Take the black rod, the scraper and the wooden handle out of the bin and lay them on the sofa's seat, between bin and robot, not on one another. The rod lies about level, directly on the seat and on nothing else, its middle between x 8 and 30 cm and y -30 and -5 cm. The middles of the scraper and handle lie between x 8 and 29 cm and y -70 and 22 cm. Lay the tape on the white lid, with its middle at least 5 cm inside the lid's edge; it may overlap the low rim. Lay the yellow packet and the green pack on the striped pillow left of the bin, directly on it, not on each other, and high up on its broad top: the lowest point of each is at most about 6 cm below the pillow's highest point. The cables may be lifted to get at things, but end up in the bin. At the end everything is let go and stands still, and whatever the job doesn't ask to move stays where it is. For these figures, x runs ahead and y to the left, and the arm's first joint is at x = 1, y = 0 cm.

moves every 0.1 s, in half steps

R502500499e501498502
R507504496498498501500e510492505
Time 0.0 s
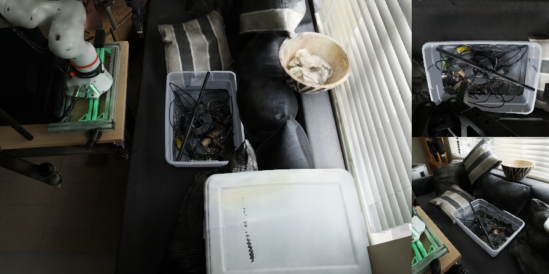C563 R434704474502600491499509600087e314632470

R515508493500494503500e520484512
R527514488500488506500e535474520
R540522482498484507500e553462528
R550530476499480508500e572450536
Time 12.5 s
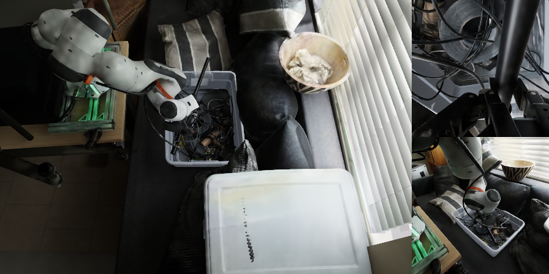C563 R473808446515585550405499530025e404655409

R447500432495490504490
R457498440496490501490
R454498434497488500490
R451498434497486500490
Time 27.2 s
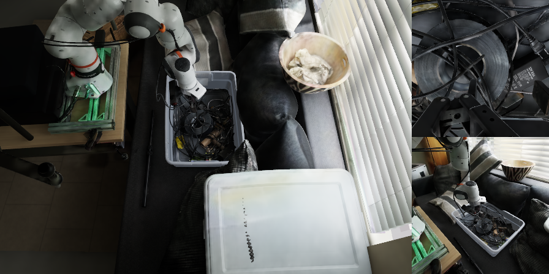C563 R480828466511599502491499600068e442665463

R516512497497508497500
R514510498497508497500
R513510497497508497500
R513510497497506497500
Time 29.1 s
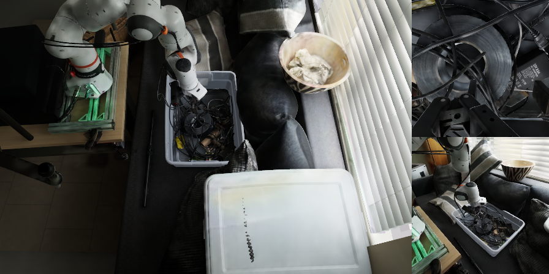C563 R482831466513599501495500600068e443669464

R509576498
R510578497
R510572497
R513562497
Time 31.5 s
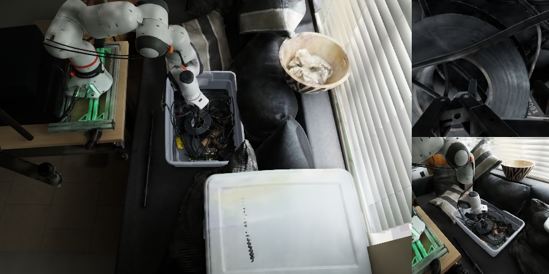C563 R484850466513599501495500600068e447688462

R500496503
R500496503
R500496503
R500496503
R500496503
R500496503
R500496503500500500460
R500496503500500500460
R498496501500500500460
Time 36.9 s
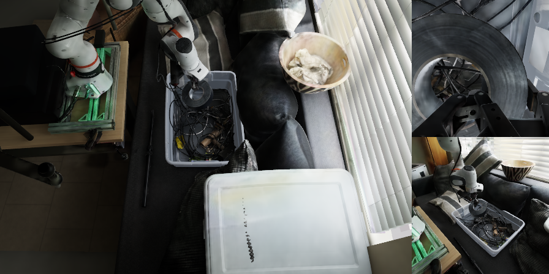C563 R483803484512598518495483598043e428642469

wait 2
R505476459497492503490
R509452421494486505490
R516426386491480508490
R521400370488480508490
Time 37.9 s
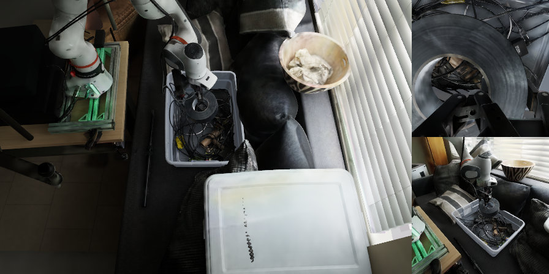C563 R486785453502599512480489597043e417631468

R517402378489478509490
R522404374488478508490
R526404367487478509490
R527404365487476509490
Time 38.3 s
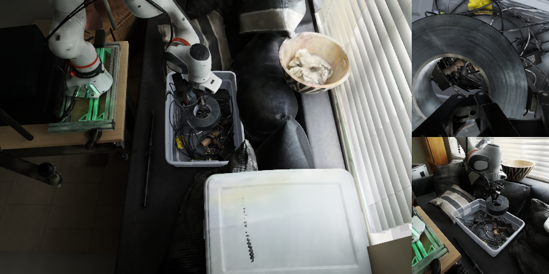C563 R488773436497600507472492596043e412627465

R526414373488476508490
R524424383490478506490
R522432390490478506490
R517450418491482505490
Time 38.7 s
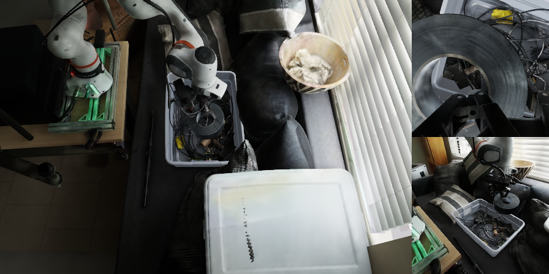C563 R490764421494600504464495593043e410626461

R518454416491482505490
R519456411491482505490
R520454397490480506490
R519460408490484506490
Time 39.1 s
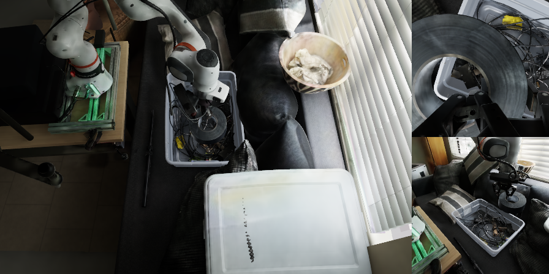C563 R491759412494600502458495591043e410626459

R521466401490484506490
R523474394491482508490
R527476383491480508490
R525484397490482506490
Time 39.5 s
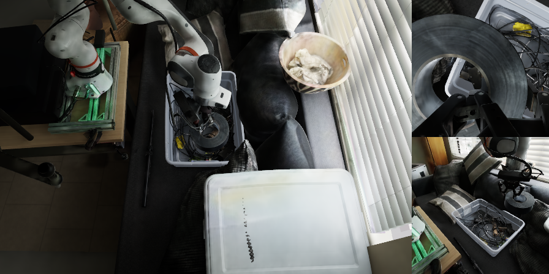C563 R492755401493600501453496588043e410628456

R527486393488482508490
R527488390488482508490
R529488383491480508490
R525490400491482508490
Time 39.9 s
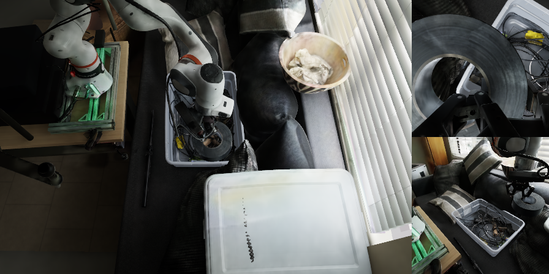C563 R494754389493600499448497585043e414631452

R527492396492482506490
R530494393492482506490
R533494385492480506490
R531496403494484505490
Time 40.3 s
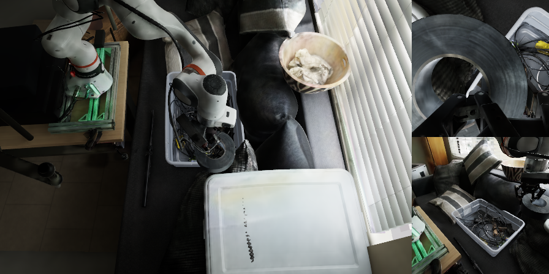C563 R496753377492600498442497581043e417635448

R529498399494482505490
R531498398494482505490
R533498388494480505490
R530496406495484504490
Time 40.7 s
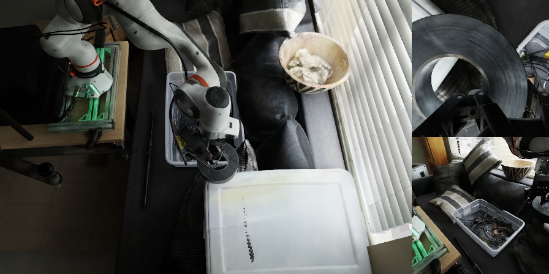C563 R497753366492600497437498577043e420640442

R531498403495484504490
R532500399495482504490
R535498389495480504490
R532498408495484504490
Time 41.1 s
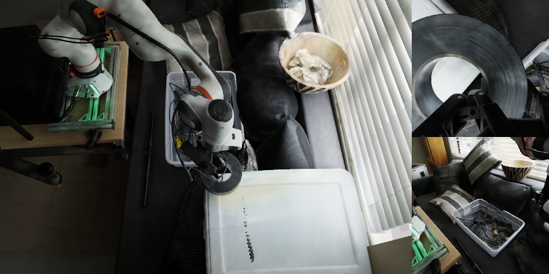C563 R499753354492600496432498573043e422647436

R532508405495484504490
R530518406495484504490
R532522408495484504490
R530522414497486503490
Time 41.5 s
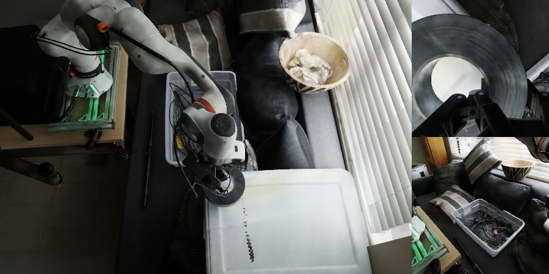C563 R501755343492600495428498569043e424655429

R525530434497488503490
R524534454496490501490
R522534468496492501490
R520530478497494503490
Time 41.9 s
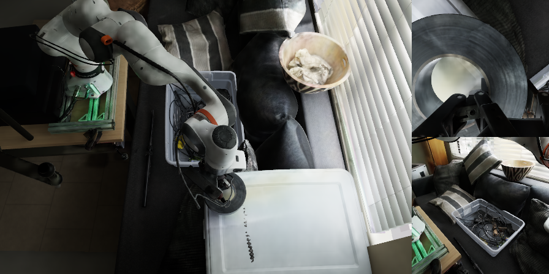C563 R502760338492600496427497568043e426662425

R520522478496494501490
R519516476496494501490
R516516476496494501490
R515516477496494501490
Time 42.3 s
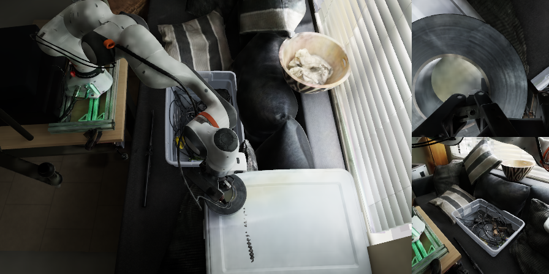C563 R502763338492600496426497568043e427664424

R515518477496494501490
R514516480494494500490
R514510480494494500490
R516506479494494500490
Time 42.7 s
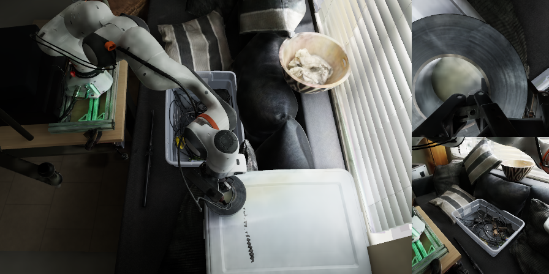C563 R502765338491600496426497568043e427666424

R514502480494496500490
R514502480494496500490
R514502480494496500490
R514502480494496500490
R511502482496496501490
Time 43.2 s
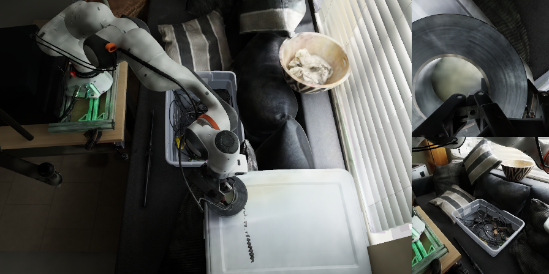C563 R504765336492600495426498567043e427667423

R507500486
R501500492
R496500498
R494498502
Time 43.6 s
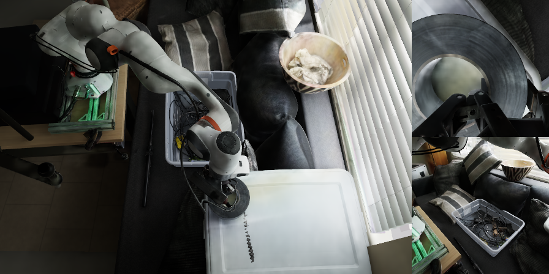C563 R505766335493599493425499566043e428669423

R493498504
R491498505
R494498505
R495500504
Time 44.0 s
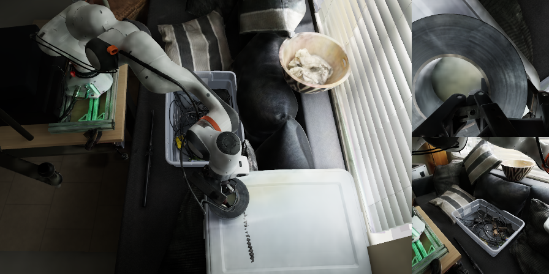C563 R505765335492599493425498566043e428669423

R497500505
R497500505
R497500505
R498500504
R498500504500500500523
R497500503500500500523
R497500503500500500523
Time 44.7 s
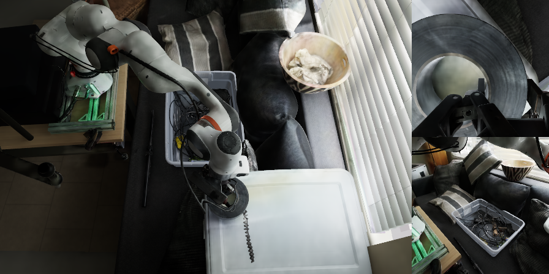C563 R505765335492599493425498566056e428669423

R497500503500500500516
R495504504
R494508505
R494510505
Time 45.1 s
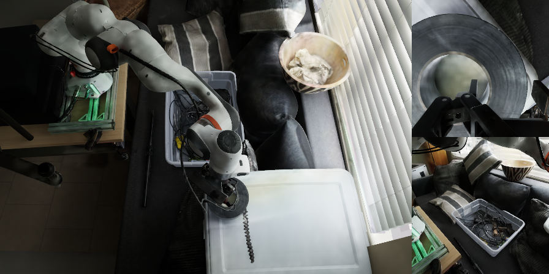C563 R505764335492599493425499566066e428669423

R494510505
R495506504
hold
hold
